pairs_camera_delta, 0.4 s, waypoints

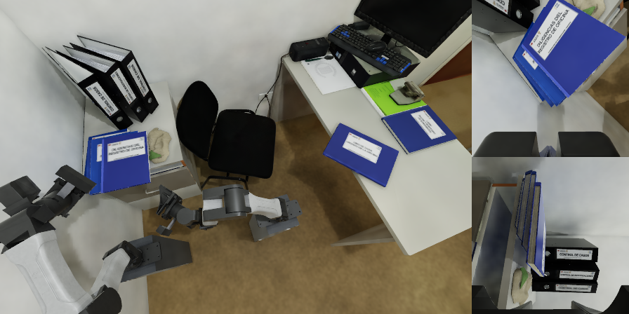R -301 134 851, -86 -46 23, -2 -42 -91, 48. L -546 135 659, -23 -21 95, 71 63 31, 0. Camera 906, 0 -42 -91

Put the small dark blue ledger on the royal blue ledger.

R: position x=+3 y=-4 z=+1 rotation rx=+0.1 ry=+0.4 rz=+1.2 grip=-1 | L: position x=+0 y=+0 z=+0
